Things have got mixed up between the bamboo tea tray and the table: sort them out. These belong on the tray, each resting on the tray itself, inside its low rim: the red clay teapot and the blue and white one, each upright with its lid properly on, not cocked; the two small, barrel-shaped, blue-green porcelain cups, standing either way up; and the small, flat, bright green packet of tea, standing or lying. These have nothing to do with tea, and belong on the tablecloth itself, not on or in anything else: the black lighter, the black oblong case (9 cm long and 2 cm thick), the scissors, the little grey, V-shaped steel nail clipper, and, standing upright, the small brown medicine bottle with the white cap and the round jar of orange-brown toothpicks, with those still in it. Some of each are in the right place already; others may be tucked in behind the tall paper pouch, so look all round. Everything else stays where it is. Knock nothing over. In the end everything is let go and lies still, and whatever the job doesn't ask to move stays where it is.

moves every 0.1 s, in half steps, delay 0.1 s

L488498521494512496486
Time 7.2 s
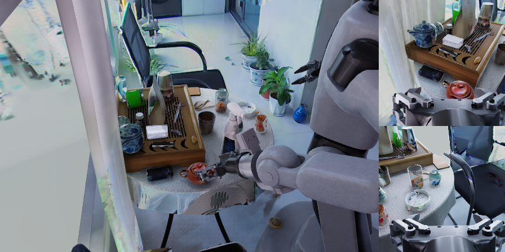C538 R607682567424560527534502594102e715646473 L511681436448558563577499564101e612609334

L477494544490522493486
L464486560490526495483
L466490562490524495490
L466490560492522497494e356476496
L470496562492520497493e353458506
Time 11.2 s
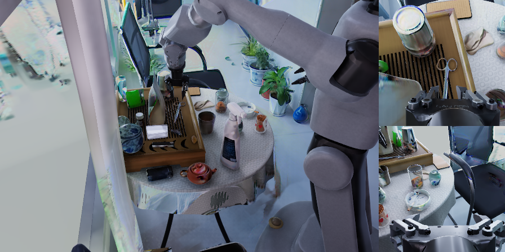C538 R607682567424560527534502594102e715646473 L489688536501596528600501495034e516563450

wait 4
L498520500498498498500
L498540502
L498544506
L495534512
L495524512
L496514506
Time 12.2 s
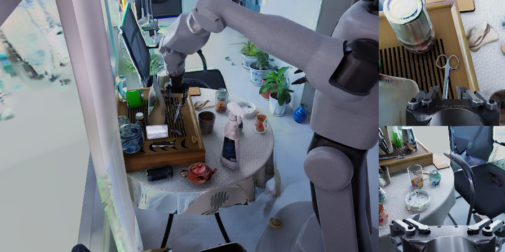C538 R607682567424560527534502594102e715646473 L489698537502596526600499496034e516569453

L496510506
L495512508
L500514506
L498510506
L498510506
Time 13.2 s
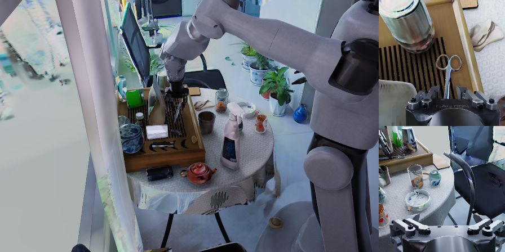C538 R607682567424560527534502594102e715646473 L488703539501596526600500496023e516572455

L500500502500500500476
L500500502500500500490
L500500500500500500490
L500500500500500500490
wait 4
L511472493500494500490
L521444485500488500490
L542446477502482500490
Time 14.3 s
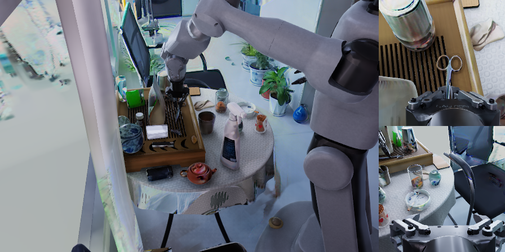C538 R607682567424560527534502594102e715646473 L489698537499597526600500501010e516569453

L561472466502478498490
L571490457498480496490
L567488461500480498490e508458474
L565486462500478500490e510458479
L563492456498478500490
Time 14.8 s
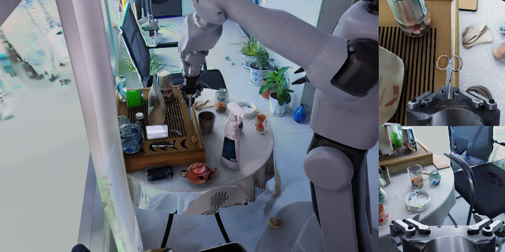C538 R607682567424560527534502594102e715646473 L503693528493596526597501522010e516558444

L565494458500480498490
L567492461502478498490
L565494460500478498490
L567494461500480500490
L565494462502478500490
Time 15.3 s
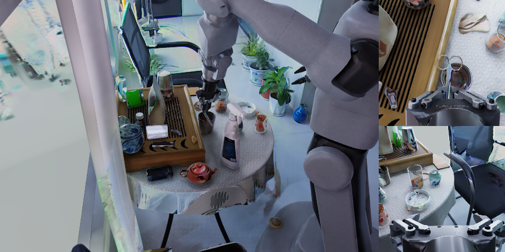C538 R607682567424560527534502594102e715646473 L518692516487596524589501545010e516554438

L567496461500480498490e482518465
L563502458500480498490e475534462
L567508461502478498490
L569510461500478498490
L557528466500480498490e474558492
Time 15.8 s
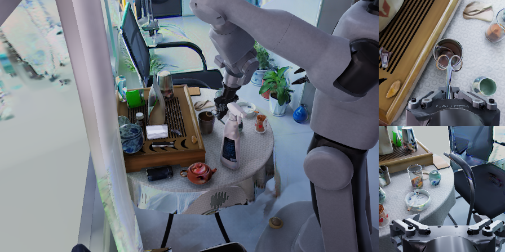C538 R607682567424560527534502594102e715646473 L531693506483596521579500561010e513559434

L544548469500482500490e465586490
L536552470500482498490
L521550487500480498490
L502550494500478500490e482582497
L496546498500480500490e481588485
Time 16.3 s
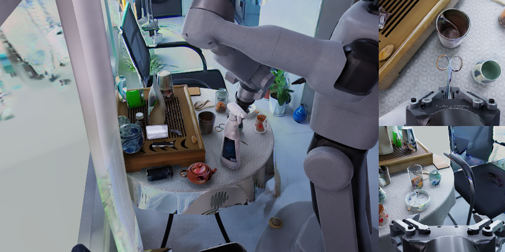C538 R607682567424560527534502594102e715646473 L538706500480596517568501574010e508574434

L496524502502486498490
L495516508502490500490
L495520508502490502490e495550488
L500524504502490500490e493560483
L498518504502490500490
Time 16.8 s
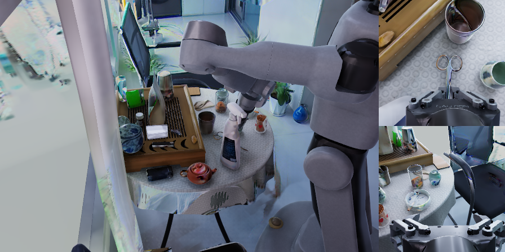C538 R607682567424560527534502594102e715646473 L538714500479597515559500581010e506589432

L494510506502492500490
L498510506e499534488
L498510506500494500490e499538484
L498510502500494500490
L495508508502494502490
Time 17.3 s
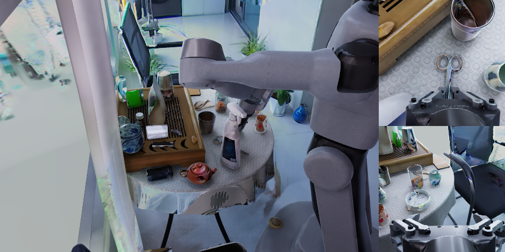C538 R607682567424560527534502594102e715646473 L538717500478597514555501583010e505596430

L498506504
L498500504502500500516
L496498504502500500516e499506492
L498498502500500500514
L502498502500500500505
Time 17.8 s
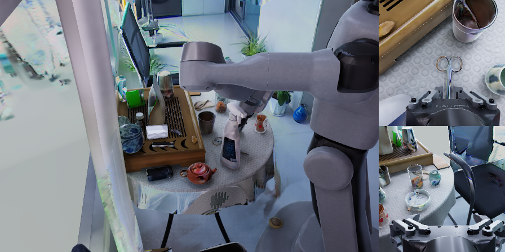C538 R607682567424560527534502594102e715646473 L538718500477596514554500584024e505597429

L500498504
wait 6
L500468498498504498500
L500438496498508496500
L471424508497516492500
L447430512491522487500e496466442
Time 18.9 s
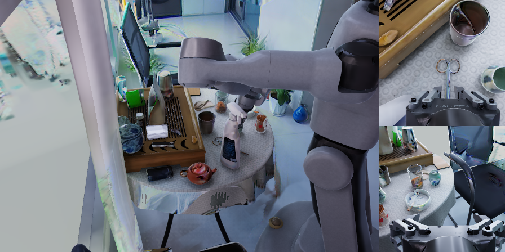C538 R607682567424560527534502594102e715646473 L535706500484598512562500578025e505591423

L415434514496522494500e497476432
L405442505500524500500
L416456494502520502509
L424466491504512504509
L437476486504510504506
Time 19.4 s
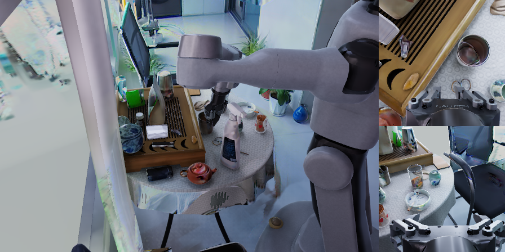C538 R607682567424560527534502594102e715646473 L517695501486598515575500566032e505585410

L437480486504504502510
L437482486504498502509
L437484486504498504507
L463490491
L470494492502498500500e504478494
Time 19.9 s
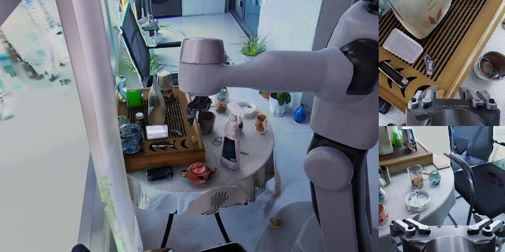C538 R607682567424560527534502594102e715646473 L503691498484597518576501565041e506582402

L470494494e504472498
L465494491500496502500
L474496492
L480496495
L482498495
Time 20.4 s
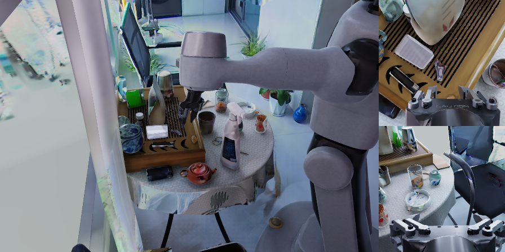C538 R607682567424560527534502594102e715646473 L496690497483597519575500566042e507578401

L484498495502500502500e504472504
L486498495e506466506
L488498495
L490500495
L490498497
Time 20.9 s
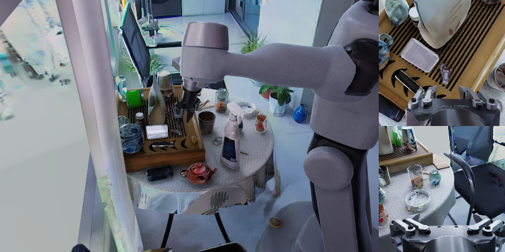C538 R607682567424560527534502594102e715646473 L493689496482596520575500566042e507574402

L494498498e504482504
L498498496e504484504
hold
hold
hold
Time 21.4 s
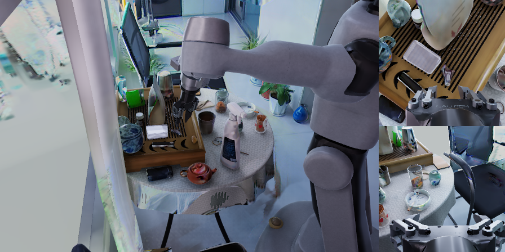C538 R607682567424560527534502594102e715646473 L492689496482596520575500566042e507573403

L498520504500496498500
L493538510
L491546509500496500500
L489536507e496500530
L494530506e498492530
L494514502
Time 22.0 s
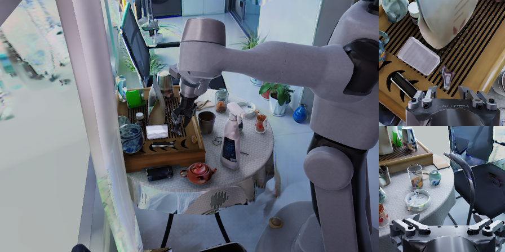C538 R607682567424560527534502594102e715646473 L491698498482596520573500568042e506575407

L494512502
L494514504
L496516502
L496514502e501490520
L498514504e500488522
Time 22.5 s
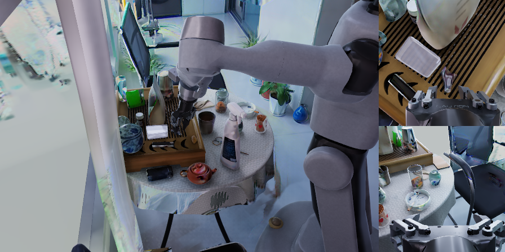C538 R607682567424560527534502594102e715646473 L491701499482596520573500568042e506576410

L494510502
L494510502
L498510500
L500506500500500500460
L498502500500500500460e501492508
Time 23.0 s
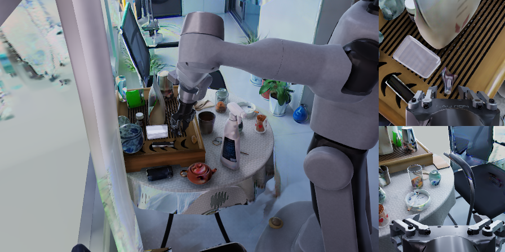C538 R607682567424560527534502594102e715646473 L490703499482596520573500569031e506575413

L498502500500500500469e501492508
L496502498498500500480
L498502498500500500480
L500500498500500500480
hold
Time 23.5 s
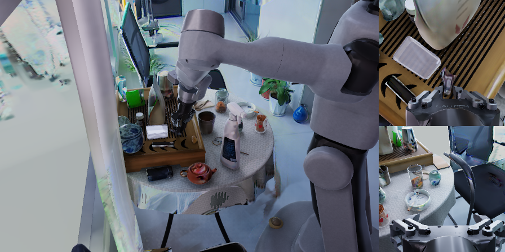C538 R607682567424560527534502594102e715646473 L489703499482596520573500569020e506574414

hold
hold
hold
L511474509500498500490
L521446519500496500490
L533448544502496500490
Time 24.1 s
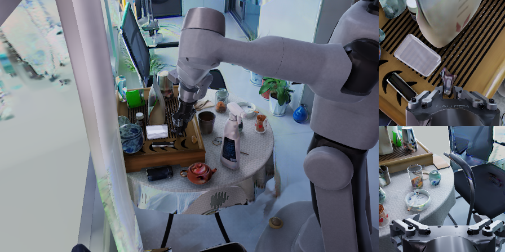C538 R607682567424560527534502594102e715646473 L491698500482597518571500570020e507572415

L546470555502496500490
L550484554500496500490
L550490554500496500490
L550492556502496502490e495528536
L548492554502496500490e494540530
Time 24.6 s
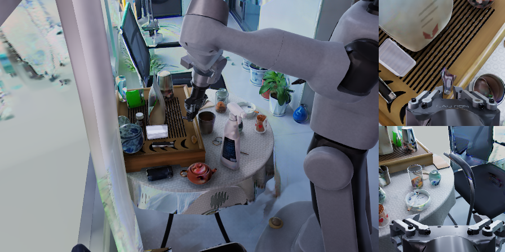C538 R607682567424560527534502594102e715646473 L505694513480597517568501574020e507572426

L550494556502496498490
L548492561502494500490
L546494557502494500490e499542542
L544494555502492500490e499556536
L544496559502488500490
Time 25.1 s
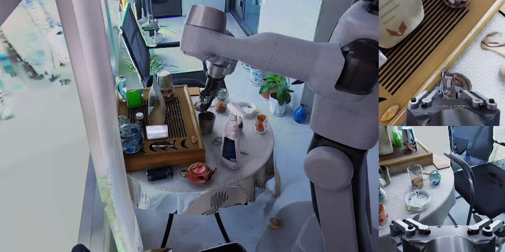C538 R607682567424560527534502594102e715646473 L517694526480597516563500578020e508582437

L546492561502488500490
L542508555502488500490e511560549
L541524551502486500490e511582545
L541530545502486498490
L532534536
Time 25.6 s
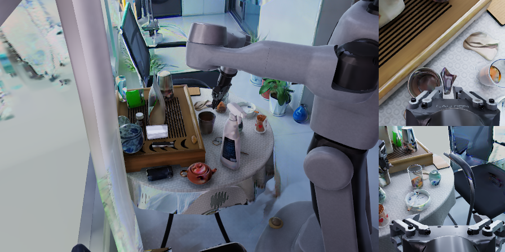C538 R607682567424560527534502594102e715646473 L528699538478597514555500584020e510595448

L526548524500500500490e513566521
L525556514500504500490e513572513
L517534511
L505522510
L499526508
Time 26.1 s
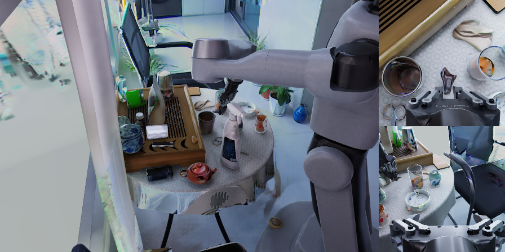C538 R607682567424560527534502594102e715646473 L533709540478597515556500583020e513605452

L500532504500496500490
L498526504
L498518506
L498514504
L498512504
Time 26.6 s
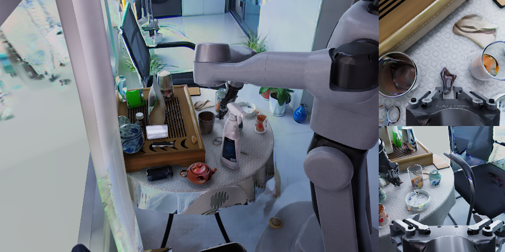C538 R607682567424560527534502594102e715646473 L533715540478597514555500584020e514608454

L498512504
L498512504
L498510504
L498508504
L498504504502498500516
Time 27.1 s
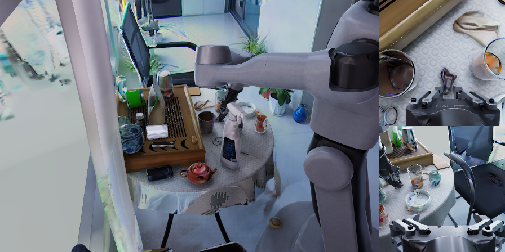C538 R607682567424560527534502594102e715646473 L534718540478597514555500584020e515610454

L498500504502498500516
L498500504500498500514
L498500504500498502505
hold
hold
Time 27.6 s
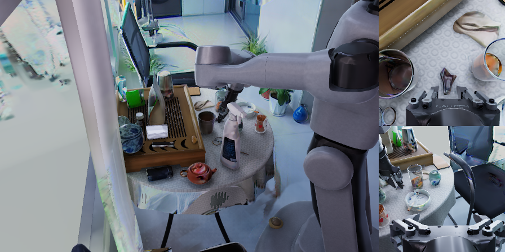C538 R607682567424560527534502594102e715646473 L534718541478596514554500584035e515609454

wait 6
L506466494
L515434489
L508410470502504498500
L501410450
L486432437498504496500
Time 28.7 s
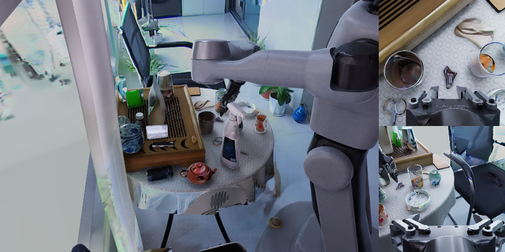C538 R607682567424560527534502594102e715646473 L533703534477596514554500584035e511603448

L486454441498506496500
L478468436496504498500
L491480463
L487482463500504498500
L480478448500504496500e487490433
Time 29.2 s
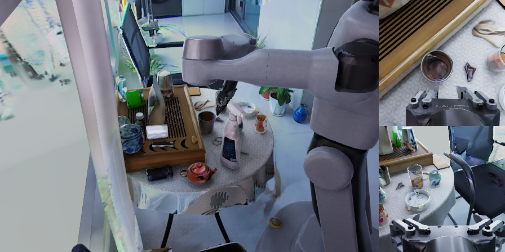C538 R607682567424560527534502594102e715646473 L530695522480597513557500582035e506596434

L468472436498504496500
L487482463
L483484463
L478484448
L466480435500502500500
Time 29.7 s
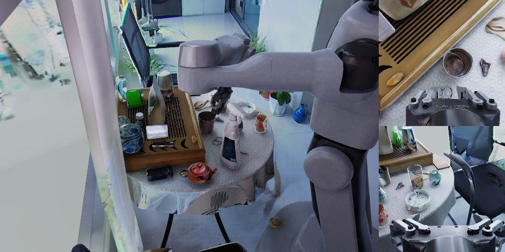C538 R607682567424560527534502594102e715646473 L522691509482598512557500582035e505593419

L485488461
L481492463500502500519
L471492450500502500519
L460488437500500500514
L481492463
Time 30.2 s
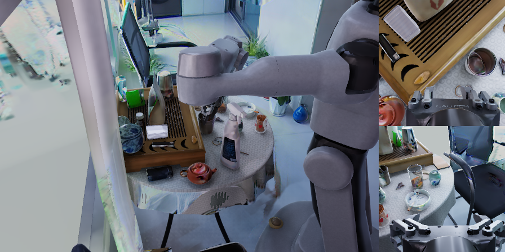C538 R607682567424560527534502594102e715646473 L514688496482598512558500581053e506591402

L479498462502498502520
L471502450504498504519
L462502435504496504514
L483500463
L489506459502496504520
